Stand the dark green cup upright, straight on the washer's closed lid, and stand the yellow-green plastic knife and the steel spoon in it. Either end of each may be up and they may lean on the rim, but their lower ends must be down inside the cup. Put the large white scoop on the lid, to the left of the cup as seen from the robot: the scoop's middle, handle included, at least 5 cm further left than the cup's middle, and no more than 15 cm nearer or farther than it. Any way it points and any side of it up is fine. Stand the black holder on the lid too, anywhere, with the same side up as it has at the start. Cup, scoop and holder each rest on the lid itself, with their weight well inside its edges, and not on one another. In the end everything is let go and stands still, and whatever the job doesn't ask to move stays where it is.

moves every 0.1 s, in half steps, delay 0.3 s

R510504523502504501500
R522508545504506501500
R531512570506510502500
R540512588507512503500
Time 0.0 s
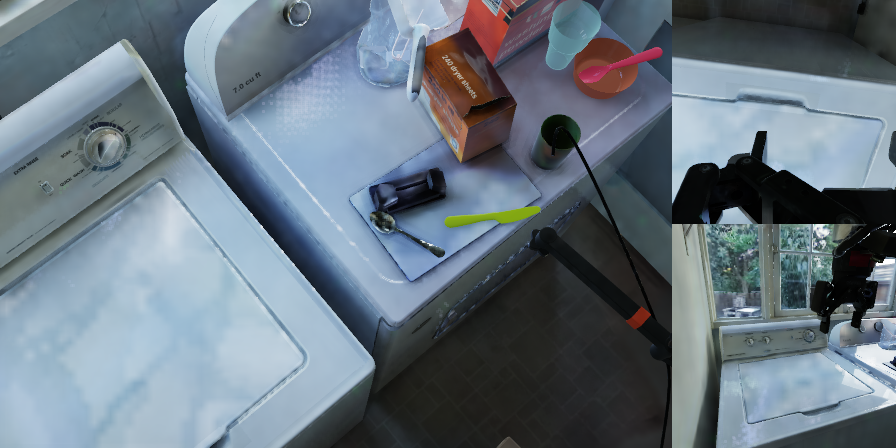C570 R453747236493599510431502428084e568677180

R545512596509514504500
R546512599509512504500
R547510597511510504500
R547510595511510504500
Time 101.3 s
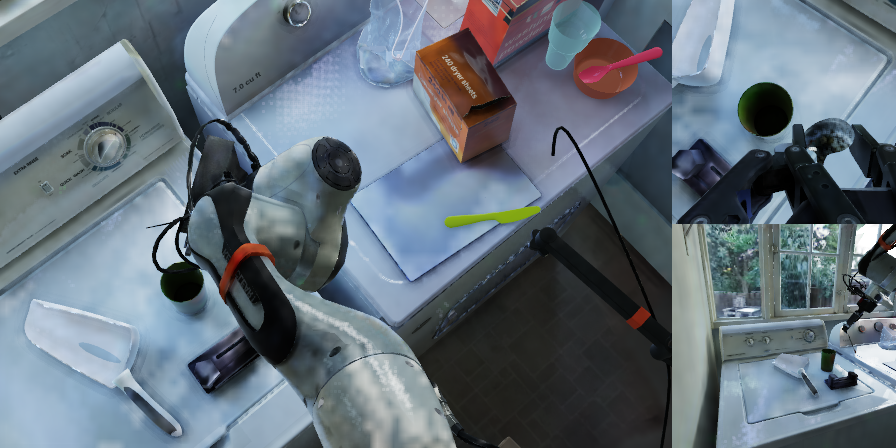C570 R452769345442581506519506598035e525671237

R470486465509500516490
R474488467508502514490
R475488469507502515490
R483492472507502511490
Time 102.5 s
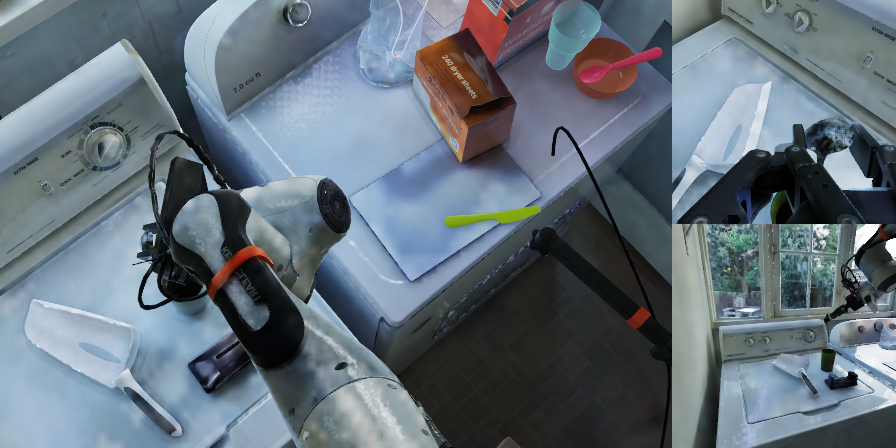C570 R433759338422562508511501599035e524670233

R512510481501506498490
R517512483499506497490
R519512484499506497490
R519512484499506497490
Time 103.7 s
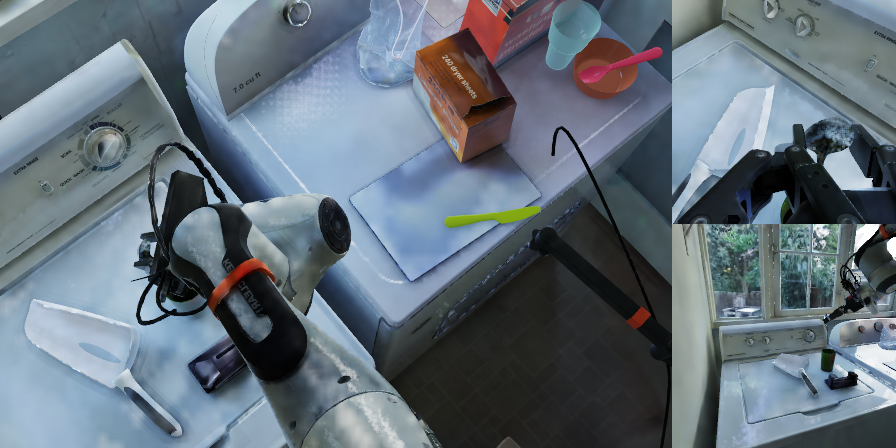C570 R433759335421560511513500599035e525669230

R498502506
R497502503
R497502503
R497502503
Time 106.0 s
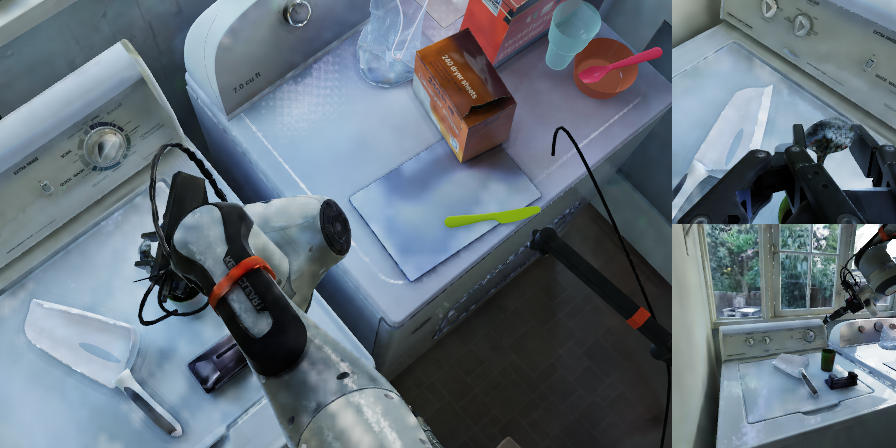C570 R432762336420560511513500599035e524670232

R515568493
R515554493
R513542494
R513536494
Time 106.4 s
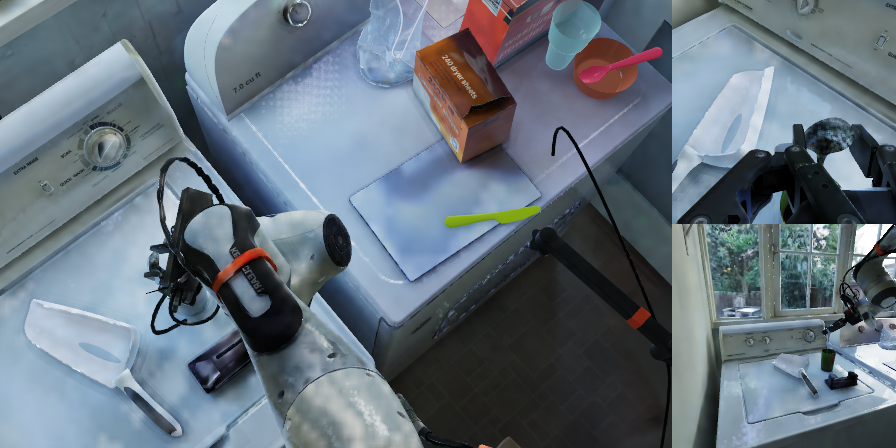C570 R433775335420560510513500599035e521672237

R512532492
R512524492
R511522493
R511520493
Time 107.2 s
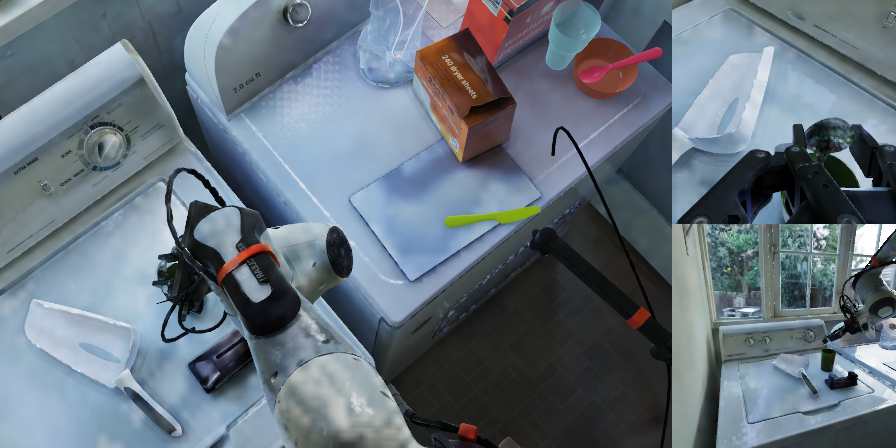C570 R434784335420560510513500599035e518674241

R509510493
R508504495
R508504495
R508502495
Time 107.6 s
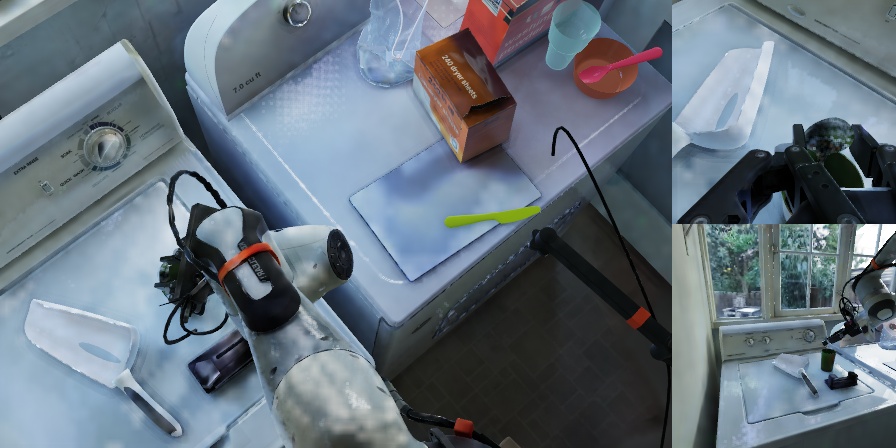C570 R434786335420560510513500599035e518675242

R508502495
R509502493
R507502492
R503500493
R500496494
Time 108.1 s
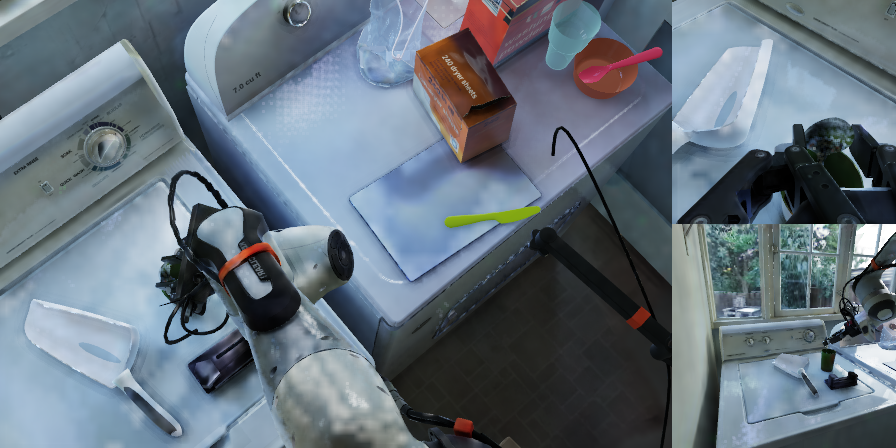C570 R434787335421560511513500599035e518675242

R500494496
R500492496
R501492496
R503494499
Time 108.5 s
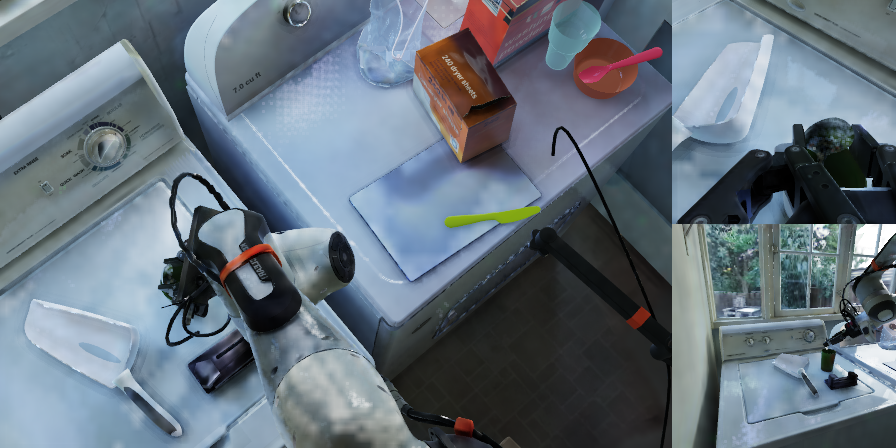C570 R435787335421561511513500599035e518675242

hold
hold
hold
hold
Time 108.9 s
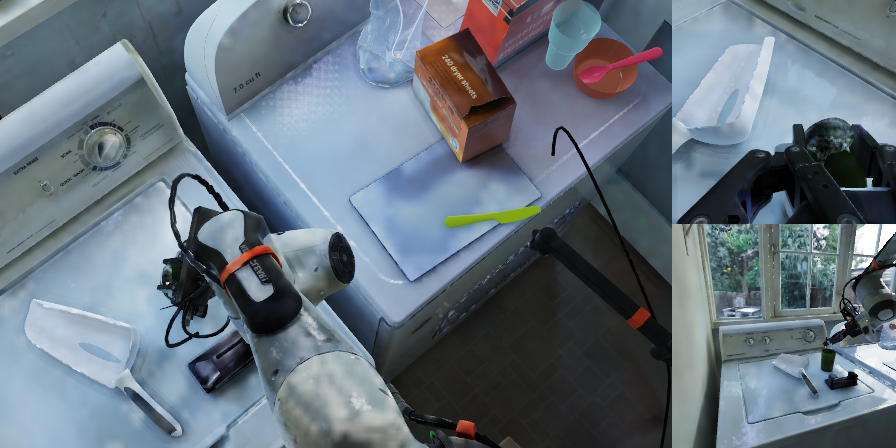C570 R435786334421560511513499599035e518675241

hold
R498502499497500501524
R498502499497500501524
R498502499497500501524
R498502499497500501517
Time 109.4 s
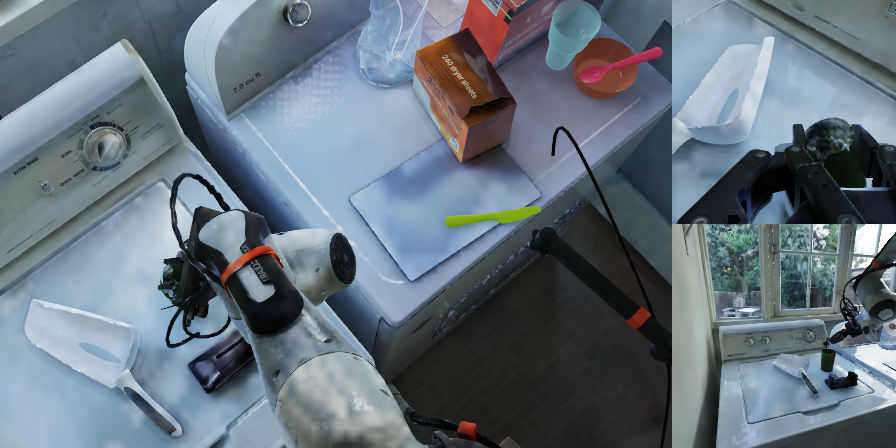C570 R435786334421560511513499599035e519674241

R498502499497500501508
hold
hold
hold
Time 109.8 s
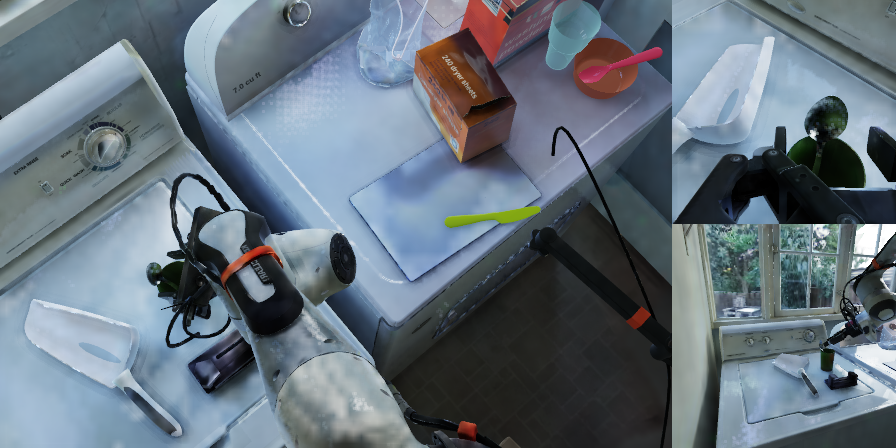C570 R435786334421560511513499599059e519674241

hold
hold
hold
hold
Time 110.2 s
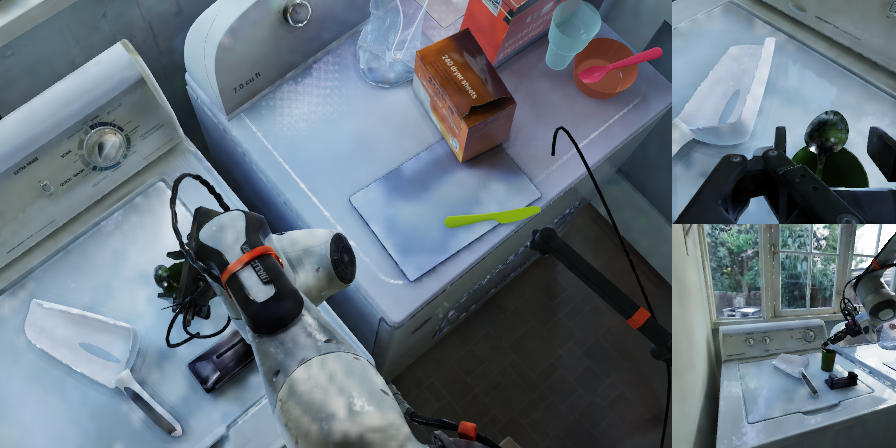C570 R435786334421560511513500599059e519674241

R519488501
R539472498
R563460496
R582448493
R593450492501496492500
R599458493502496484500
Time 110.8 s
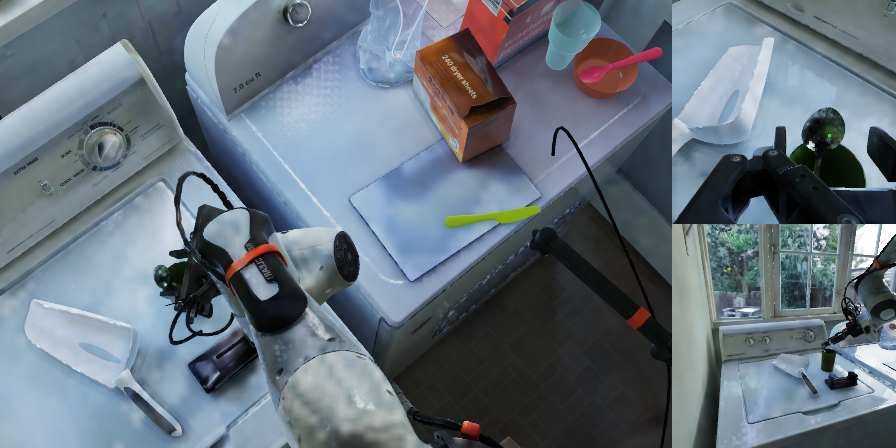C570 R437786335421560511514501599059e520674241

R597474498501494475500
R595488504501494470500
R591500509499494468500
R591510515499494468500
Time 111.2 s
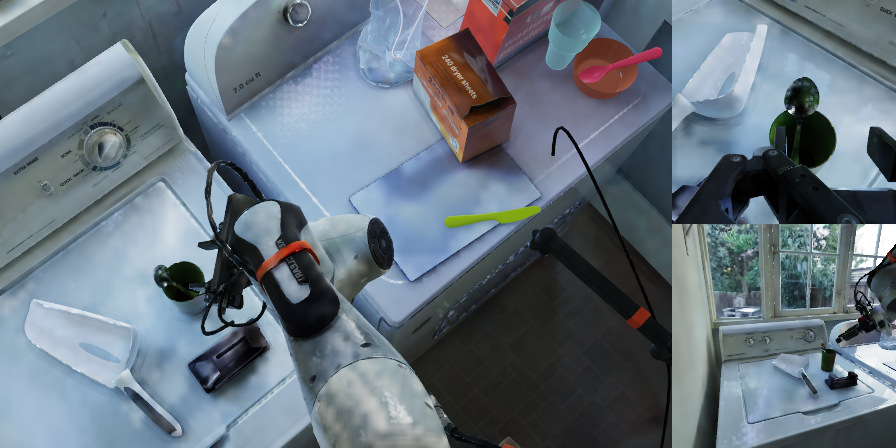C570 R450781336423563510513500599059e525672237

R591514519501494468500
R591512526502494467500
R589510531502494467500
R586508537502494467500
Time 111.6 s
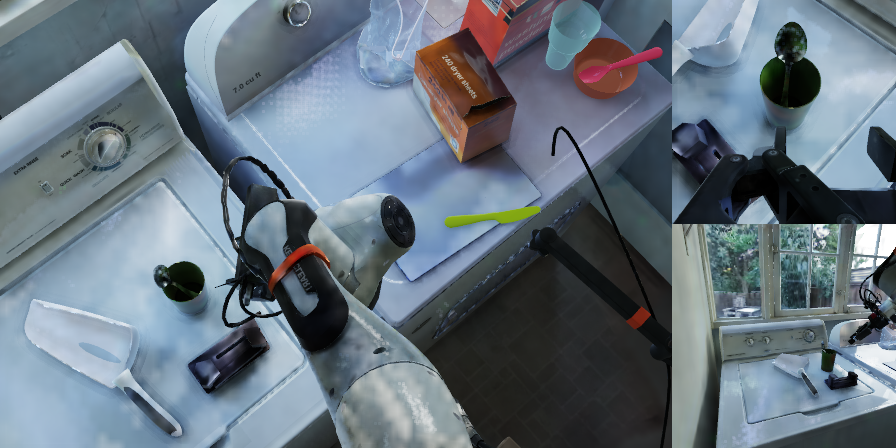C570 R464782338434575507510499599059e528670235

R586510539502494467500
R585514541502492467500
R586518543502492467500
R586520543500492466500
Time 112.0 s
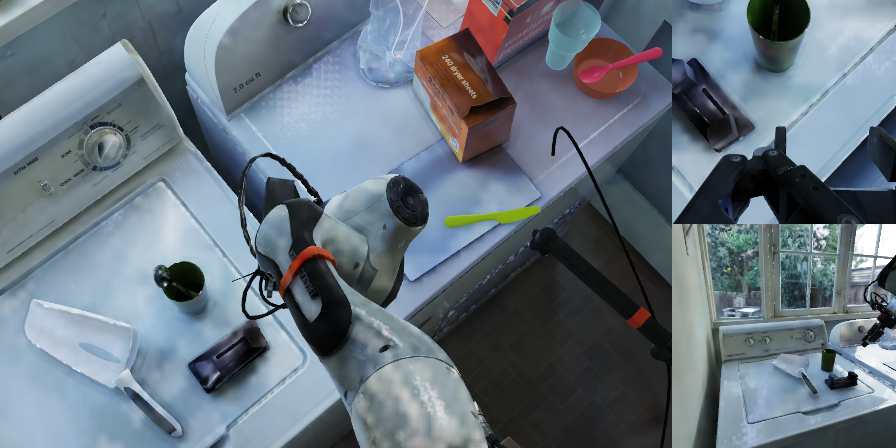C570 R478785341447585506507498600059e529670236

R586520545500492466500
R586518545500492466500
R585518547500492466500
R585518547500492466500
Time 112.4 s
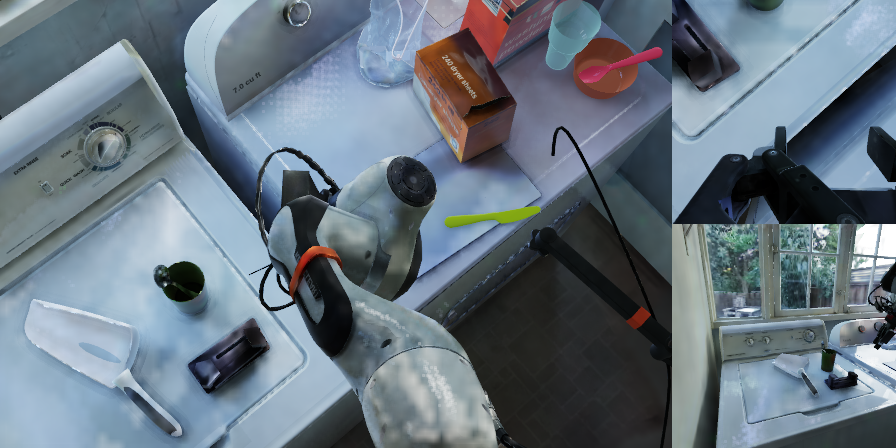C570 R491788345461592505504496600059e529671238

R585518547500492466500
R587518548500492466500
R587518548500492466500
R587516548500492466500
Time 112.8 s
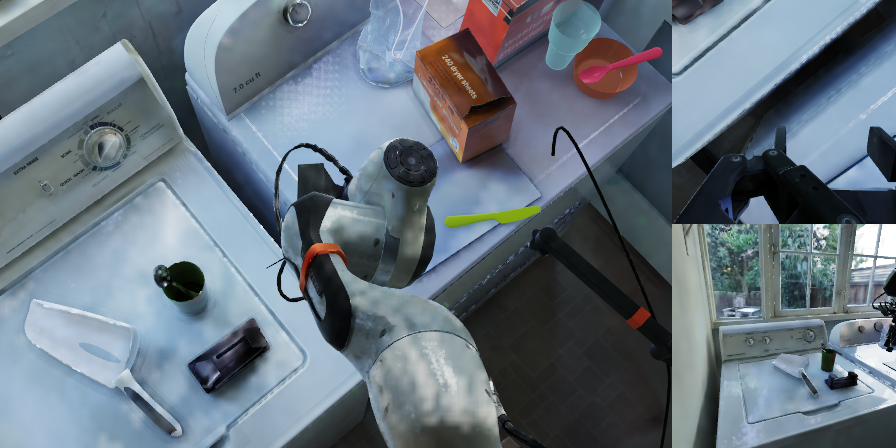C570 R504791350477597504500496600059e529673241

R586516550501492464500
R586516550501492464500
R584514549501492464500
R583514551501492464500
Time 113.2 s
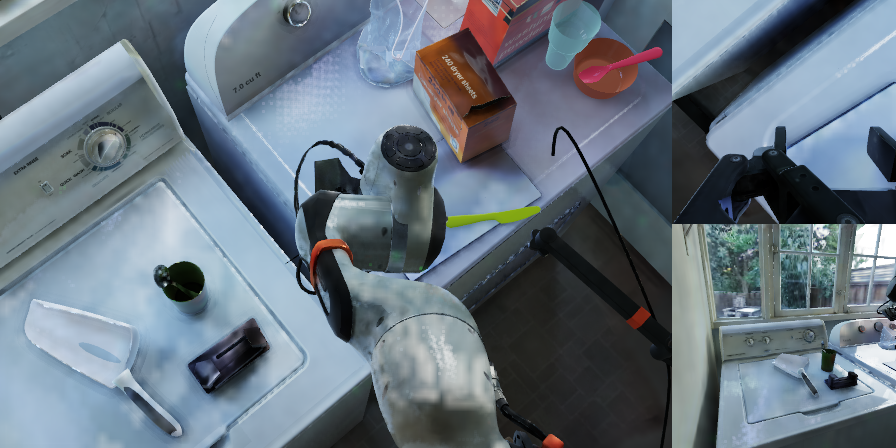C570 R518795354493600503497497600059e528675246

R583514551501490464500
R580512549501490464500
R555508542502492473500
R546506541501492475500
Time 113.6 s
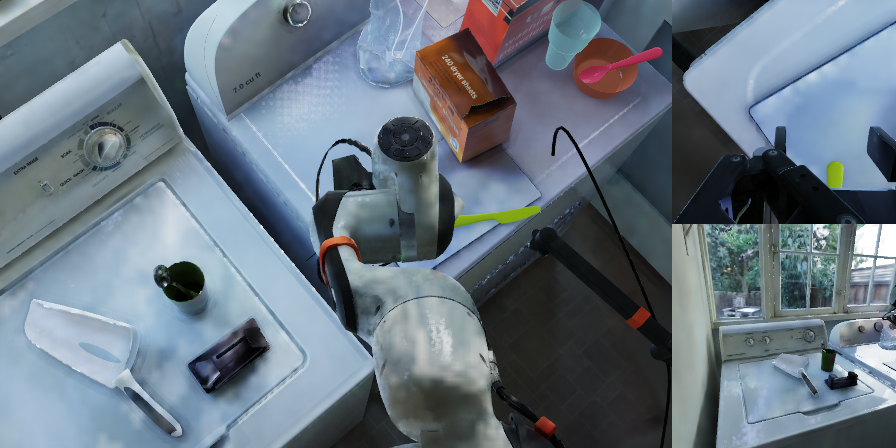C570 R532798358509600502495498600059e527677250

R540502541502492477500
R540500541502492477500
R531498535503492480500
R526498533503492482500
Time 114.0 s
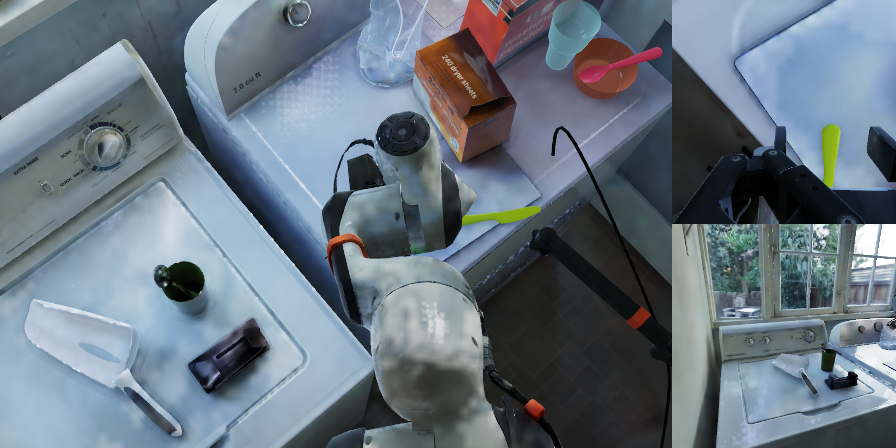C570 R542801362521598502492500600059e525680255

R520496531504494484500
R516496532503494486500
R516494532503494486500
R514494531503492486500
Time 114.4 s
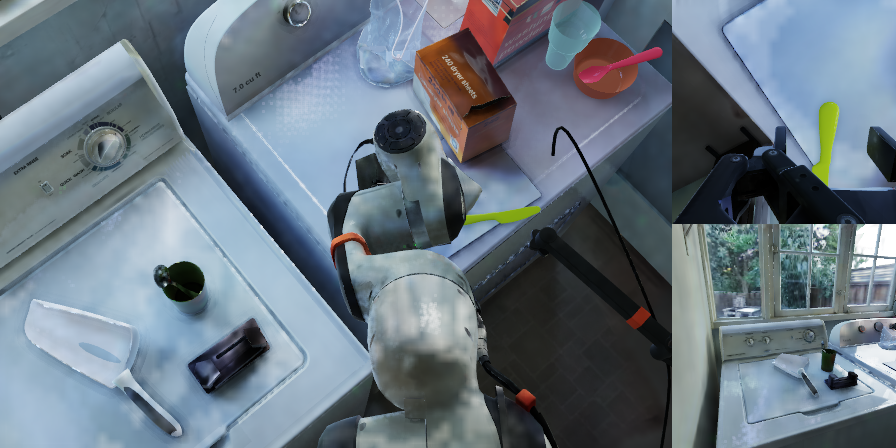C570 R549802364529596502491501600059e524683257

R515494529503492486500
R513494528503492486500
R506492528504494489500
R501490526505494493500
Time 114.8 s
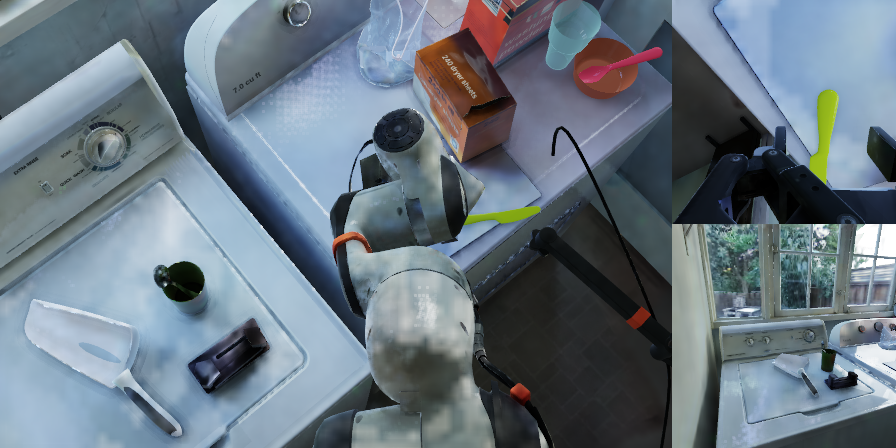C570 R551803365532595501491502600059e523684259

R497490525505494493500
R495488524504494495500
R495490524504494495500
R493490523504494495500
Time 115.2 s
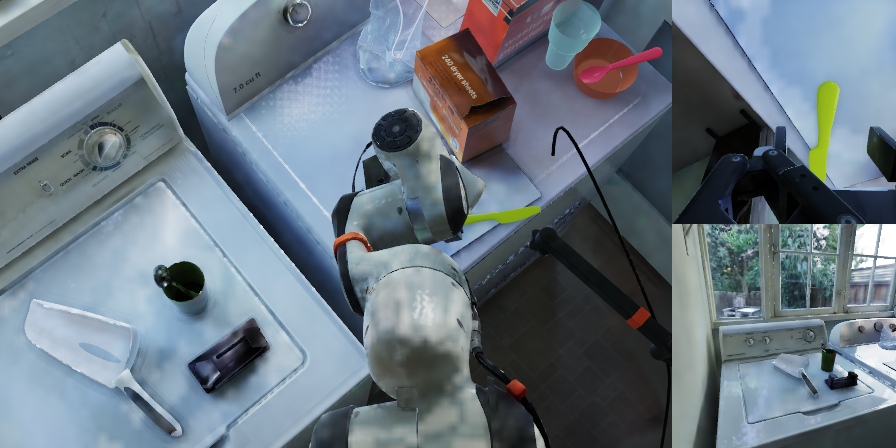C570 R553803365535594501491502600059e523685260

R495492519504494495500
R497496514501494496500
R499500508
R502500505
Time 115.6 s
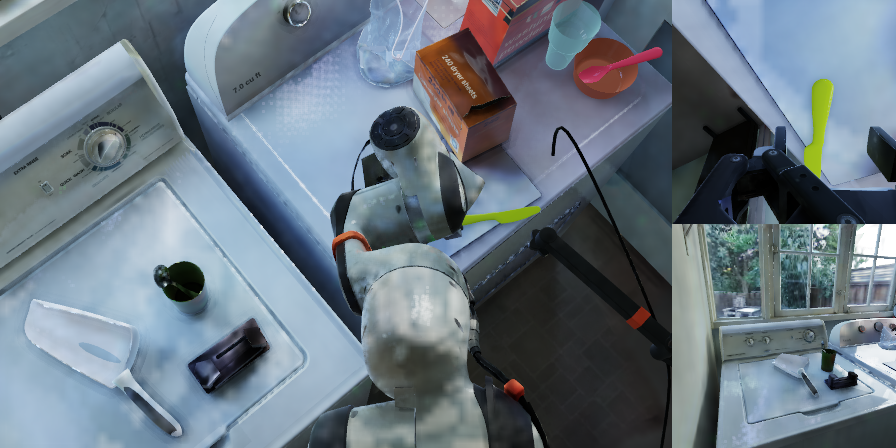C570 R553802367536593503490501599059e522685260

hold
hold
hold
hold
